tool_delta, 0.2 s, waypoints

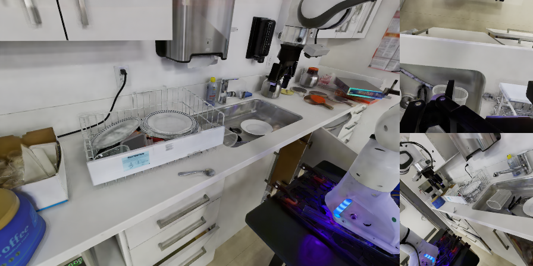R 322 233 732, -2 100 -2, -74 -2 -67, 84. Camera 564, 4 52 85, 100 -7 0

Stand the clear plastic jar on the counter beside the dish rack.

R440484531502493480500
